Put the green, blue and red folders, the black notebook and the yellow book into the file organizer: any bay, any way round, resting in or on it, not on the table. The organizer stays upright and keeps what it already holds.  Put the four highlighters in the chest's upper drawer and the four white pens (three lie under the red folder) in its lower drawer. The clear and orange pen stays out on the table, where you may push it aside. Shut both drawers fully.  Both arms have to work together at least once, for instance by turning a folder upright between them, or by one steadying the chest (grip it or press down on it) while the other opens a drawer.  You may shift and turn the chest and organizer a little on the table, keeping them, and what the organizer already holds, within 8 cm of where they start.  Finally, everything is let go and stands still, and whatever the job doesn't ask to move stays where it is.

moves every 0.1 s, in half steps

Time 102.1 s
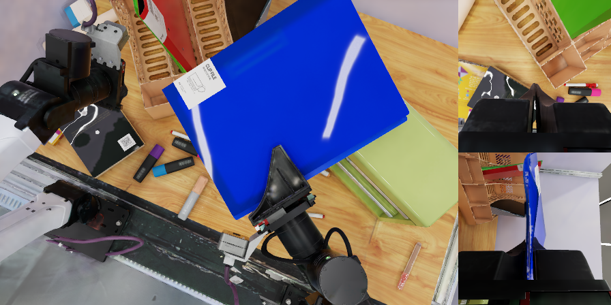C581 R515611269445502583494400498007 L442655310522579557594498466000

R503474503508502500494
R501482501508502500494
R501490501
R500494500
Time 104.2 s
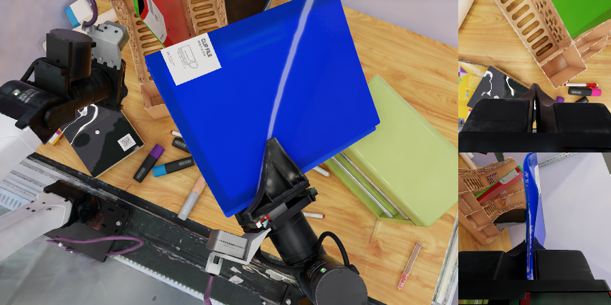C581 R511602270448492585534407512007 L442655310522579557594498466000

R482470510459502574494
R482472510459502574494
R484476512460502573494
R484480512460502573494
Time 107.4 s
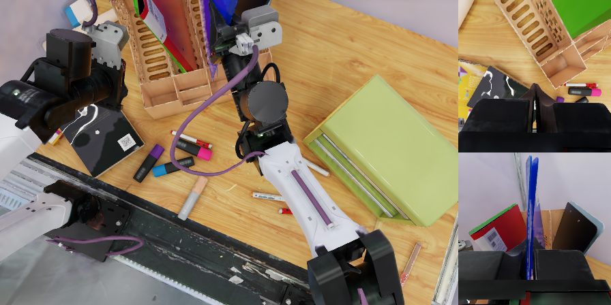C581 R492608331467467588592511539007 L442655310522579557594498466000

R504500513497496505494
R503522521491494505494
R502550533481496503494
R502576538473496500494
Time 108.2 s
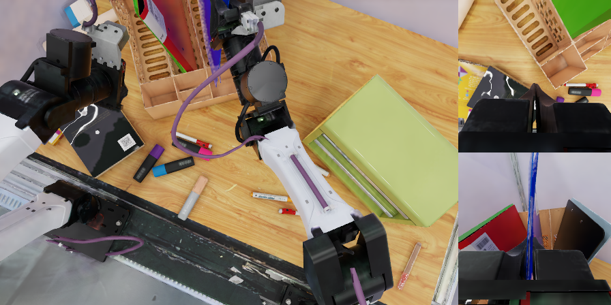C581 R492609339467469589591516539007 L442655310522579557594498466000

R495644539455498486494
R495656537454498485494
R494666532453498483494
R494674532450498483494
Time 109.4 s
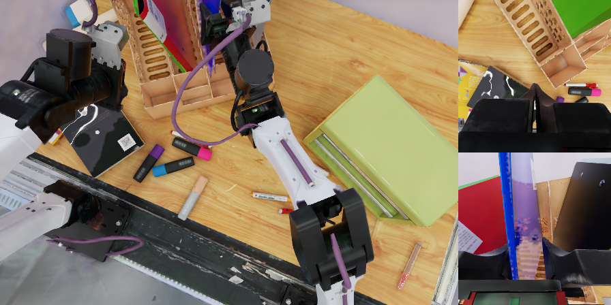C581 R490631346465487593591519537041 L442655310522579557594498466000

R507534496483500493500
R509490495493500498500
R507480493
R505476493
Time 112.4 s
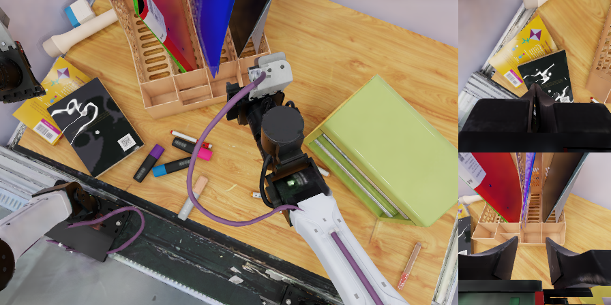C581 R506637307469527591595505530055 L396650308487589544595499530000

R600578381438532419506 L436496482489478499500
R608568390444540416509 L458498486493486501500
R612544400452544417506 L478502487494494500500
R613514410462544416508 L492504488
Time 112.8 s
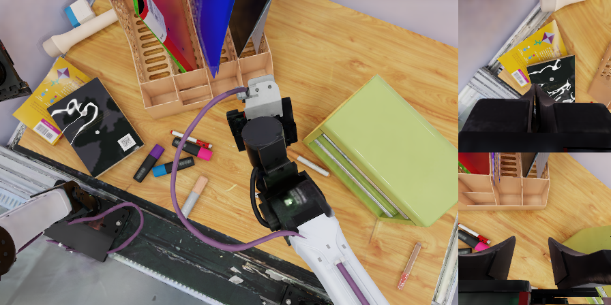C581 R518648292498557582596478518065 L390649307484589542592499538000

R611492417471544416505 L495504488
R612484419477542414507 L496504490
R612482419477542411505 L496504490
R612484419477540408508 L496504490
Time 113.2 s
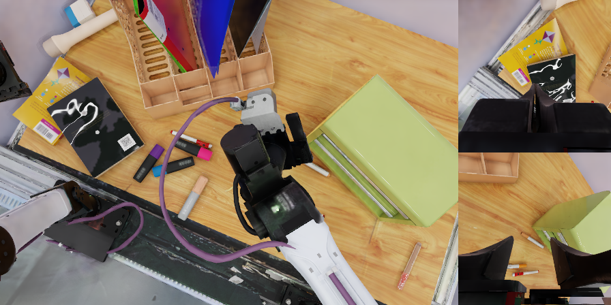C581 R530647282532560573585448506073 L390649307484590541593500538000

R611484420477538405505 L496502493
R610484418480536405508 L498502494
R610476418481534404505
R604470421484530404508
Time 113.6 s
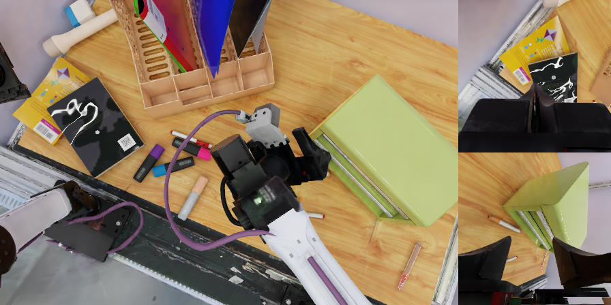C581 R543649273563550560561421501082 L390650306484590540593500538000

R599472422483526406505
R588474430484520415506
R577474436483514424500
R562476450484510434500
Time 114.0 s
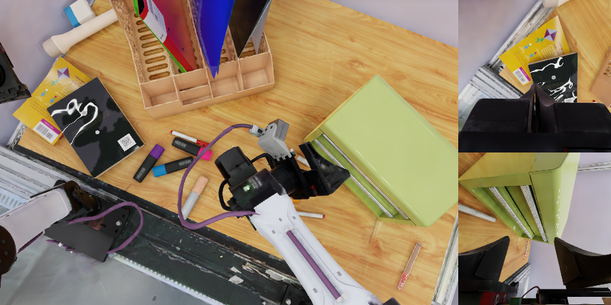C581 R553650264581532549536407502087 L390650306484590540593500537000

R552478462483506442500
R538476474486502454500
R529470485489498464500
R519464491492496473500
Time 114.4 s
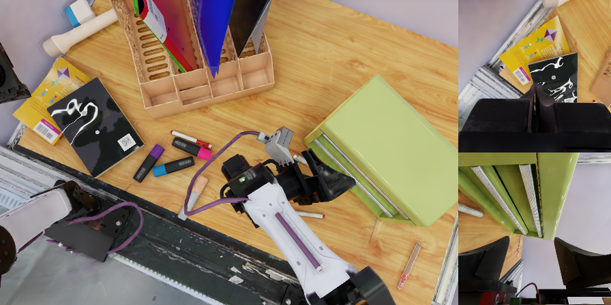C581 R557651261587523544524403503087 L390650306484590540593500537000

R513466494491494475500
R512468495490494477500
R512470495490494477500
R510472496491494478500
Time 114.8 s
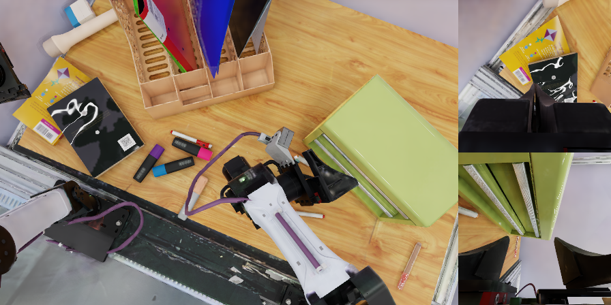C581 R558649261587520545521402503087 L390650306484590540593500537000

R509480495491496481500
R507486496491496487500
R504494496493498493500
R501496499
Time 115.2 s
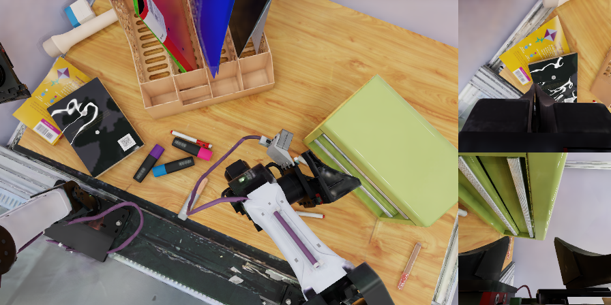C581 R559647260587515546514401506087 L390650306484590540593500537000

hold
hold
hold
hold
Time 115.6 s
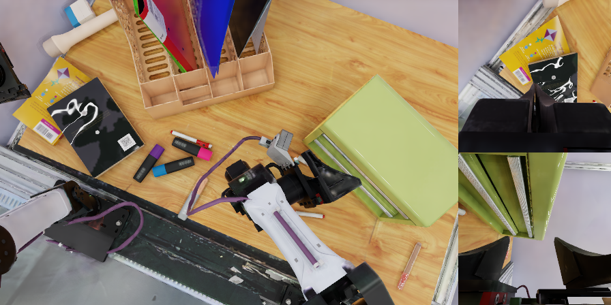C581 R559647260587515546513401508087 L390650306484590540593500537000

R516492518501500501500
R535482533503500500500
R548480548
R549476558508498500500
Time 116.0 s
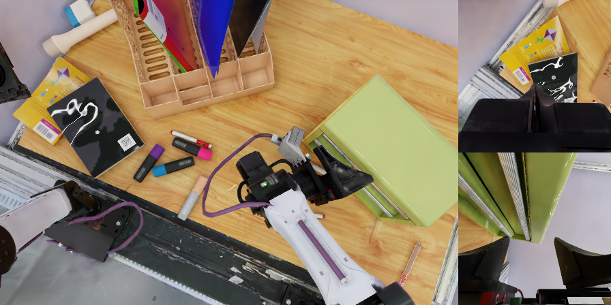C581 R566646262588516544512401511087 L390650306484590540593500537000

R533480567511494501500
R524486569508492500500
R514486557508494500500
R505482544511494503500
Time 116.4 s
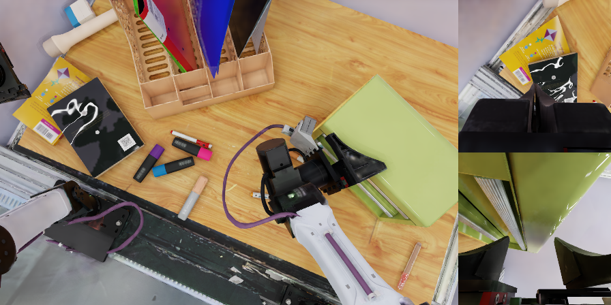C581 R571646268589514544509401514087 L390650306484590540593500537000

R488464532520494498500
R482452516525494489500
R480438507528494480500
R481420506531496481500
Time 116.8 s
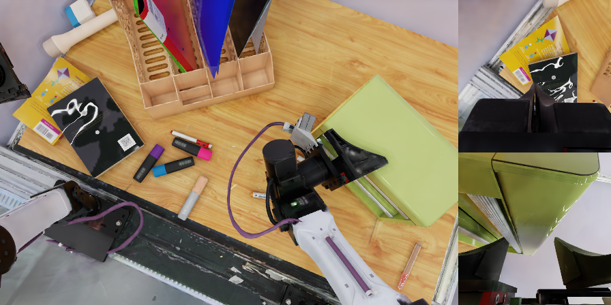C581 R571644269588508546502401513088 L390650306484590540593500538000

R480422507531496486500
R481432503528496489500
R482434500530496495500
R483434499531494499500
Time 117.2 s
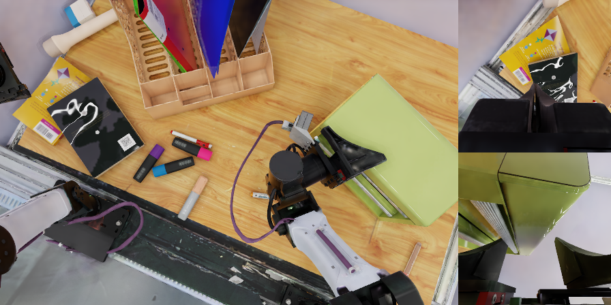C581 R571643271589502546495401513090 L390650306484590540593500538000

R485434498531494502500
R486434496531494505500
R487436498529494506500
R487440498527494506500
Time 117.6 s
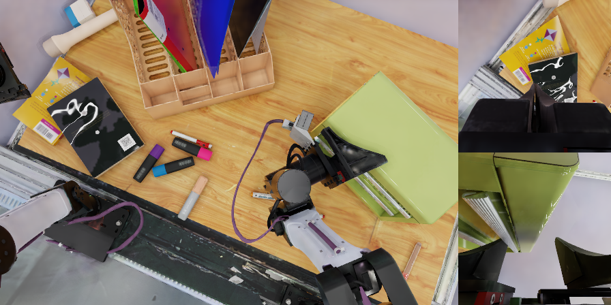C581 R570641270589499545494401509091 L390650306484590540593500538000

R489448502521492505500
R490456506518490502500
R490460509515490502500
R491460511515490502500
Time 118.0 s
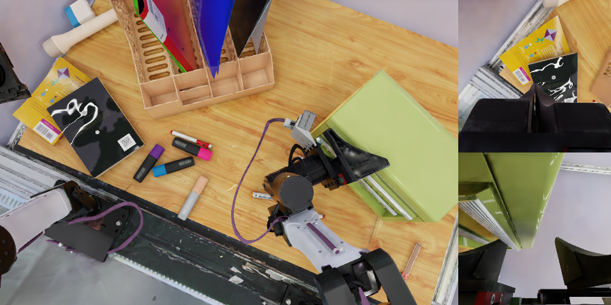C581 R570639268590499544496400506090 L390650306484590540593500538000

R491462511515490502500
R491468511515490502500
R492470512515490502500
R494472511517490504500
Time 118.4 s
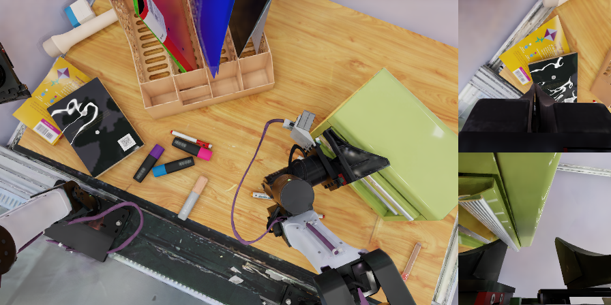C581 R570638268590498544494400508090 L390650306484590540593500538000

R495476512517492504500
R495478512518492505500
R495484512518492505500
R497490511518494505500
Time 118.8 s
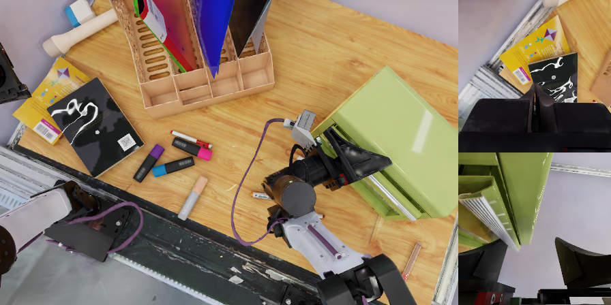C581 R570636268589498545494400507090 L390650306484590540593500538000

R497490511515494505500
R495492510515494505500
R497494508515494505500
R498496504514496504500
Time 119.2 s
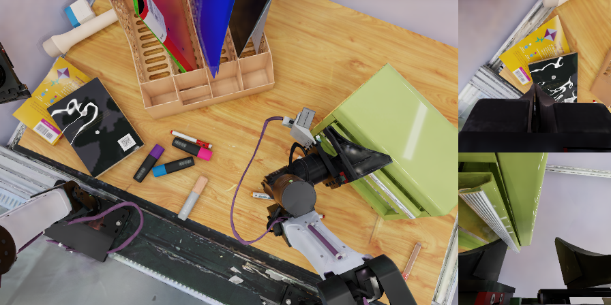C581 R569635270589498546494400506090 L390650306484590540593500538000

R499498501512496505500
R500498500512498505500
R500498500512498505500
R501500499510500505500
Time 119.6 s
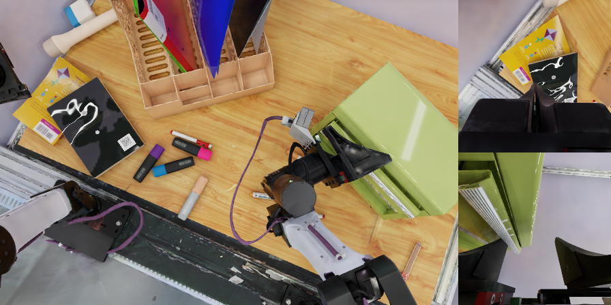C581 R569635270588497547495400504090 L390650306484590540593500538000

R500500497510500505500
R502500496508500503500
R502498496505502503500
R503498495505502503500
R503498495505502503500
R503498495505502503500
R503510497505500503493
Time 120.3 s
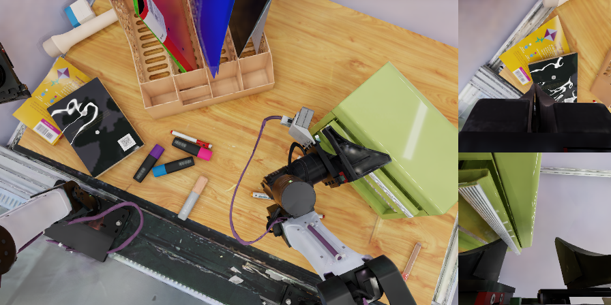C581 R569635270588497548495400502090 L390650306484590540593500538000

R501522499505496506493
R503528497504494507480
R503534497497494505483
R503540495486494499473
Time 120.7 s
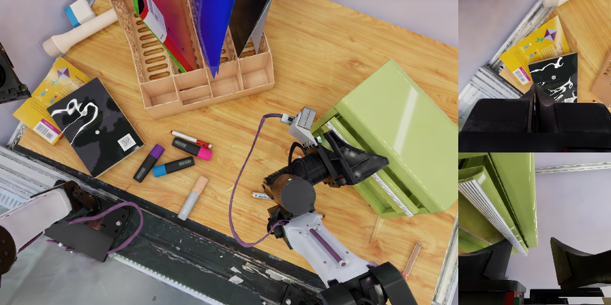C581 R569636271587497549502400492071 L390650306484590540593500538000

R503544495482492498483
R503550492478494496475
R505550488475496496484
R506554486475500496476
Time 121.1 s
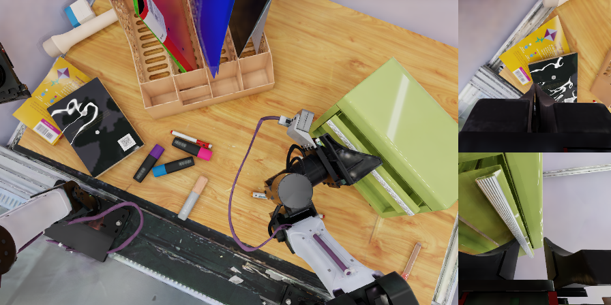C581 R568638271585499553505401490044 L390650306484590540593500538000

R507552483475502496485
R507554481473504494475
R508554476472506493483
R510548472471508491471
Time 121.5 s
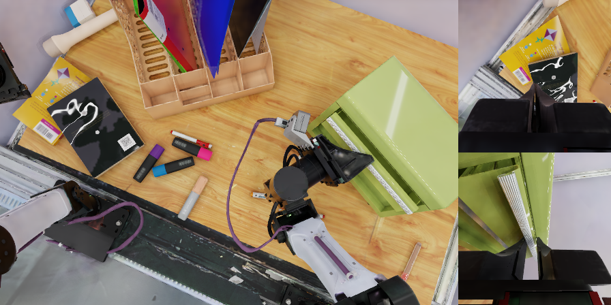C581 R568642273582501557508401491018 L390650306484590540593500538000

R512540468471510491480
R513536467471512491484
R513534464474514491484
R514540461475516493484
